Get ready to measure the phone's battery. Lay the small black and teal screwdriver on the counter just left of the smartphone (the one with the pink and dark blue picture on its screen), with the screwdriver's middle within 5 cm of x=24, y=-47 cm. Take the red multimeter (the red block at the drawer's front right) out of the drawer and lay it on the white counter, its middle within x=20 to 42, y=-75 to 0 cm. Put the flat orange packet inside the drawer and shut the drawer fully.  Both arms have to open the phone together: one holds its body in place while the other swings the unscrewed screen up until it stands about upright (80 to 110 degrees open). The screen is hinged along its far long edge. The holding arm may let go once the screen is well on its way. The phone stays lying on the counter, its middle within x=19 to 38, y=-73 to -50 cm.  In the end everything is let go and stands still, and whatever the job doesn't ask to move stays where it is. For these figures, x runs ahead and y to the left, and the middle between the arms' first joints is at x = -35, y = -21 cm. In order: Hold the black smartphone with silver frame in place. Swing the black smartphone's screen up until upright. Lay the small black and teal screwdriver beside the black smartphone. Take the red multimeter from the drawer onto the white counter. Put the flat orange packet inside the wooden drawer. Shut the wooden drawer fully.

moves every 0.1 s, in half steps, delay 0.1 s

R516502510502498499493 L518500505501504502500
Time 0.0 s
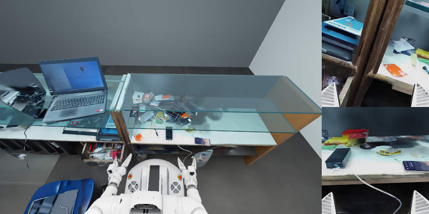C547 R552774360503539592600501496119e527730200 L424770364504535594595469507119e432730201

R532502520504496500493 L535500508501510502500
R567506543509494500477 L570502517504520505500e427522511
R597508562513492498480 L604504527505530506500e408540526
R612506575516490497471e578604583 L628502531506536508495
R614502580518488496479e592592589 L631502532506538508495
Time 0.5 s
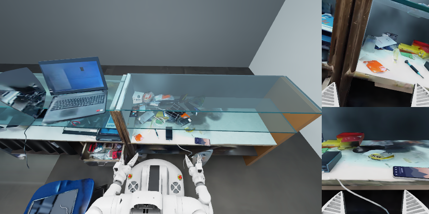C547 R571777370497532595600500503078e537746212 L444771369521532592595473488117e419737207

R615500582518488496471 L629504533506538508495
R615498582517488498480 L632502534509538509500
R601496571516488497478 L630500535509536509500
R588494562513490496487 L628500536507536510500
R561492544510494497490 L627500539509538509494
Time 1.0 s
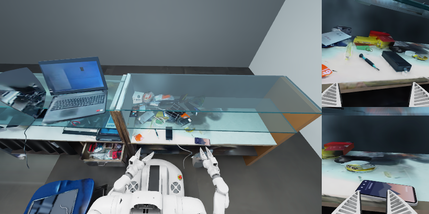C547 R598780387488521597599497513034e556761233 L478772377548530582588480456112e408754229

R539490530506498499500 L627498539509538509494
R518492514 L625500538510536511495
R507494505 L622498541510534511500
R503494501 L622500541509534509500
R503494501 L621496544509536509500
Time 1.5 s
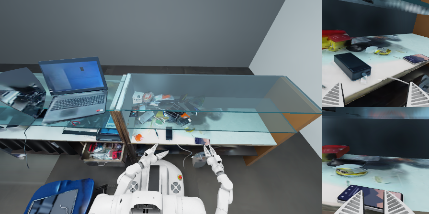C547 R603779391487518597599496514030e561763240 L509773383569529566571488431104e405766260

R501494502 L621498544510536511495
R501496502 L621496544509534509495
L620498546508532507495
L622496550509532505500
L621502553508530503500
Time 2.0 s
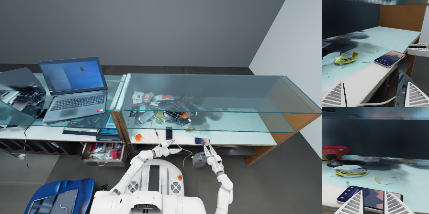C547 R603779391487518597599496514030e561763240 L545776392586532540543497410096e414764300

L620506555508526503500
L618510556504522500500
L615514558504522498500
L600512547504518498500
L585506539504514498500
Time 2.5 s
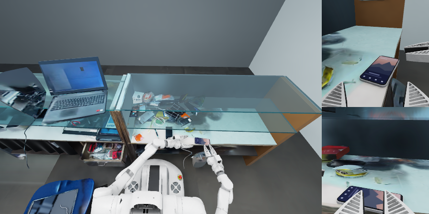C547 R603779391487518597599496514030e561763240 L571782403592532524526499403096e429752324

L560502522502510499500
L538496515502508499500
L520494506
L509494500
L505496496
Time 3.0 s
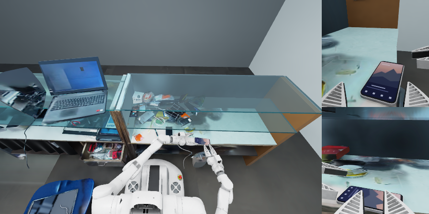C547 R603779391487518598599496514030e561763240 L582783408593531518519500402096e441741334

L503498496
L503498496
L503498496
L503498496
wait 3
R492506506504500500500 L514514498499500507500
R486512511509500500500 L525524497497498512500
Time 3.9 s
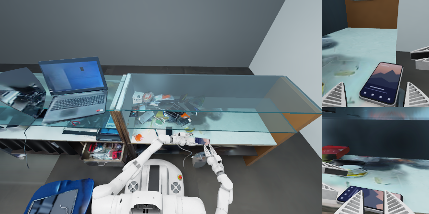C547 R603778391487517598599496514030e561763240 L583783408593532518519500402096e442740334

R480520514507498501500 L523526502496498515500
R484516512505498502500 L517522503498498514500
R483514510505500502500 L507514505502498508495
R485514510505500502500 L502510504502498504495
R486512509 L496510506e498486510
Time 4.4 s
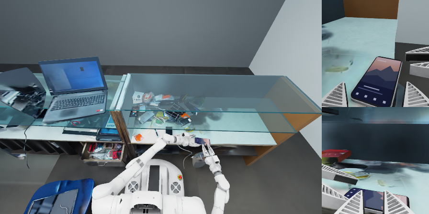C547 R600781394487511598599496514030e557765243 L588787407590540517519499402092e447735336

R486510509503498501500 L498510505e497484512
R487510506 L491506518
R487512506503500501500 L494504510
R486512507504500500500 L496504506
R487510506 L498504505
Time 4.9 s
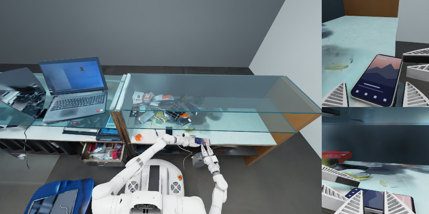C547 R598783395486508599599496514030e555766245 L588788407590540518519500402091e447733338

R491506504 L498504505500500500495
R492506502 L497502504500500500495
R494506501 L498500501500500500490
R492506502 L500500500500500500490
R496504500 L498502501500500500490
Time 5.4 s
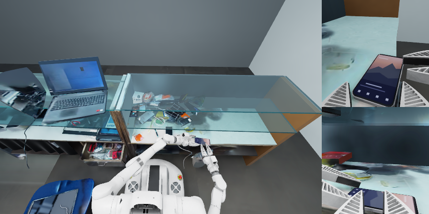C547 R597783396486507599599496514030e554767246 L588789407590540518520500402079e447733338

R498502501 L498502501500500500490
L500502500500500500490
L500502500500500500490
L499502498500500500495
L499502498500500500495
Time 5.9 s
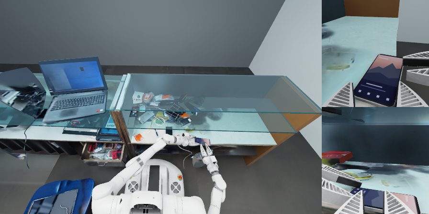C547 R597784396486507599599496514030e554767246 L587789407590540518520500402070e447733338

L500502500500500500495
L500502500500500500505
hold
hold
R503508501
R504516505500498500500
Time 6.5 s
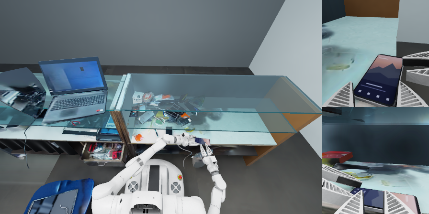C547 R597784396486507599599496514030e554767246 L588789407590540518520500402070e447733338

R502510504
R504506505
R504508503
R502508504500498500500
R502506504
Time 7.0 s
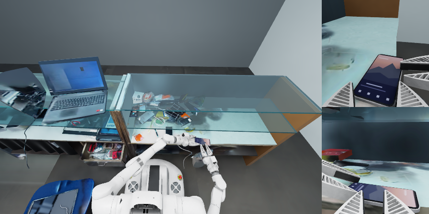C547 R598787397485507599599496515030e555767249 L588789407590540518520500402070e447733338

R503504505
R501504506
R502504508
R502504508
R501504506
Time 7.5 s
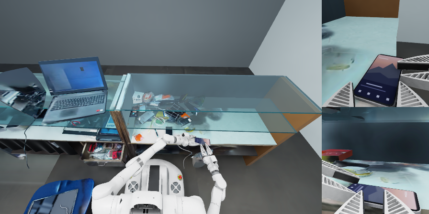C547 R598787398485506599599496516030e556768250 L588789407590540518520500402070e447733338

R501504502
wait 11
R500502500499500494500
R500502500500500487500
R501502502500500491500
R502504504
